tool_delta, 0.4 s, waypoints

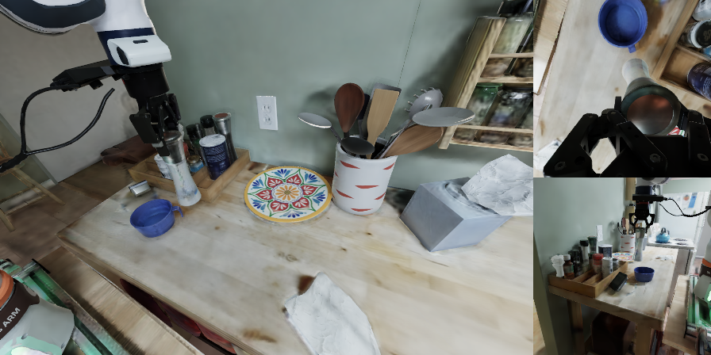R -236 210 437, -1 100 1, 7 -1 100, 61. Camera 448, -5 59 81, 100 8 0

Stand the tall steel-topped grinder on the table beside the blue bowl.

R472504552502499498459
